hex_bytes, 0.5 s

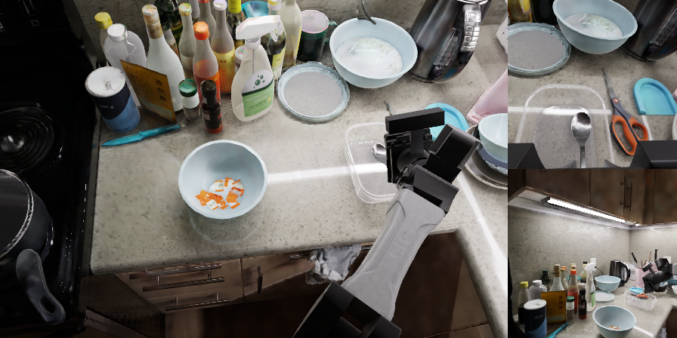R 317 687 400, 7 59 81, 97 -22 8, 31. Camera 778, 1 87 49, 100 -1 0

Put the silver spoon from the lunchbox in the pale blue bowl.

79D7E08468167D6815953
